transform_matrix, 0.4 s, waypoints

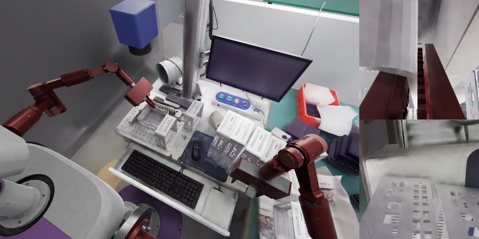R 321 -418 126, -1 2 -100, 7 100 2, 92. L 563 160 64, 0 -73 -69, 100 0 0, 3. Camera 75 -249 789, 52 25 -81, 44 -90 0
right matrix: -0.998 0.070 -0.010 0.321 0.069 0.997 0.023 -0.418 0.012 0.022 -1.000 0.126; gripper: 0.092
left matrix: 0.003 1.000 -0.003 0.563 0.687 -0.004 -0.726 0.160 -0.726 0.000 -0.687 0.064; gripper: 0.003

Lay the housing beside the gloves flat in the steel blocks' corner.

left matrix: 0.002 1.000 -0.011 0.564 0.680 -0.009 -0.733 0.163 -0.733 -0.006 -0.680 0.059; gripper: 0.000
